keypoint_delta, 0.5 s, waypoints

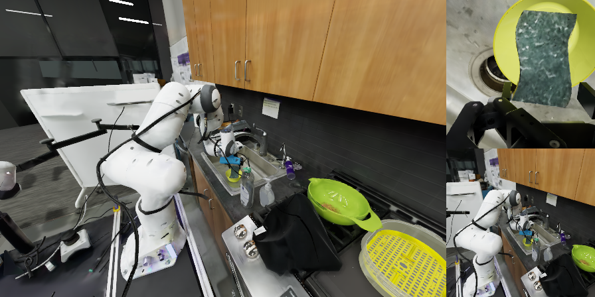R 60 677 951, 16 96 21, -95 9 31, 76. Camera 760, -2 47 88, 100 4 0

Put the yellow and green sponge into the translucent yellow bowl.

R490373475508503492487502503
